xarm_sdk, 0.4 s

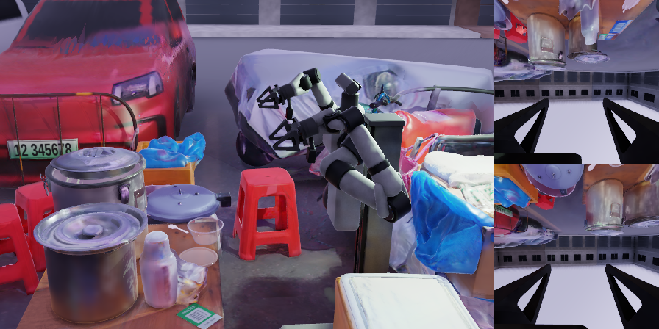R 324 -250 499, 93 0 -38, 0 100 0, 89. L 321 257 497, 93 2 -37, -3 100 -2, 90. Base. Camera 497 1831 999, -5 -94 -34, -100 6 0
right.set_servo_cartesian([323.9, -249.8, 499.1, -179.4, 67.9, -179.3])
right.set_gripper_position(842)
left.set_servo_cartesian([321.3, 257.2, 496.9, -177.5, 68.0, -176.1])
left.set_gripper_position(846)
base.move(0.0, 0.0, 0.0)

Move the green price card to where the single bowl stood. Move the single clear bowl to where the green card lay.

base.move(5.4, 8.2, 0.1)
